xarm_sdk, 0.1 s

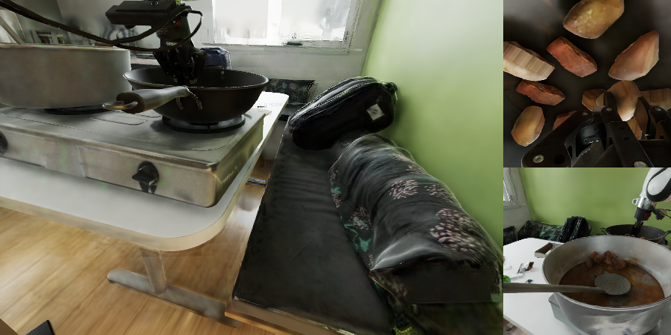R 605 -19 196, 21 6 -98, -26 97 0, 24. Camera 259 -478 287, 71 50 -50, 60 -80 5
arm.set_servo_cartesian([605.0, -18.6, 195.7, -179.9, 12.7, -164.9])
arm.set_gripper_position(233)

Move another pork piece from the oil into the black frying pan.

arm.set_servo_cartesian([610.2, -16.9, 193.3, -180.4, 13.6, -164.2])
arm.set_gripper_position(441)
